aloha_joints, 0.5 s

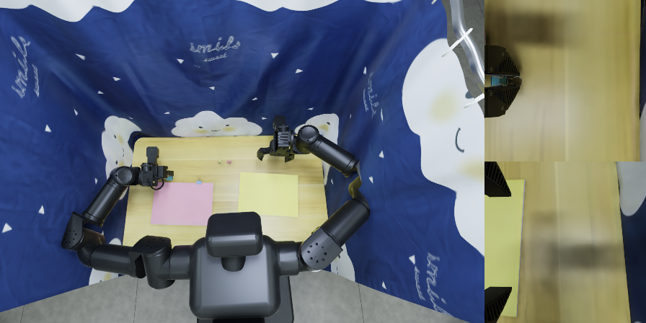R joints -85 -56 91 -102 -170 36 -75, 410 -189 123, -5 10 -99, -10 -99 -10, 108. L joints -38 76 -45 -108 127 58 54, 400 334 35, 20 -1 -98, -6 -100 0, 13. Camera 58 -39 1273, 29 0 -96, -6 -100 -1
[-0.658, 1.329, -0.786, -1.890, 2.225, 1.008, 0.937, 0.12, -1.483, -0.979, 1.583, -1.775, -2.974, 0.623, -1.313, 1.00]

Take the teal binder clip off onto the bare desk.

[-0.694, 1.350, -0.772, -1.906, 2.298, 1.032, 0.990, 0.00, -1.525, -0.979, 1.632, -1.777, -2.980, 0.618, -1.290, 1.00]
